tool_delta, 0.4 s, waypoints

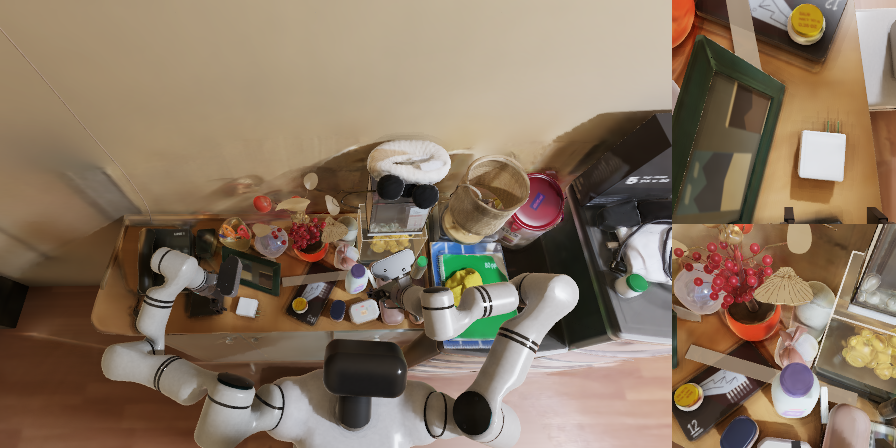R 124 962 265, -18 91 38, 90 0 43, 64. L -325 1077 265, 8 100 2, -8 3 -100, 64. Camera 1190, 0 91 42, 100 0 0

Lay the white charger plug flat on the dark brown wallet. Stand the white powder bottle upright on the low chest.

R509476512500498500500 L505503505496494508500
